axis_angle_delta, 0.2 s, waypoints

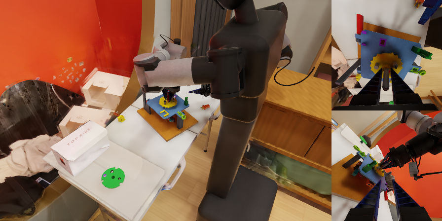R 247 -79 167, 54 84 4, 41 -31 86, 33. L 314 32 142, 2 1 -100, -99 11 -2, 25. Camera -172 843 942, 38 -62 -68, -85 -53 0

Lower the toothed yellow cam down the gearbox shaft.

right position: 0.0 0.0 0.0; rotation: -0.98 0.22 -0.03 0.1; gripper: 3.4
left position: 0.0 0.0 -0.1; rotation: -0.33 -0.17 0.93 0.1; gripper: 3.6
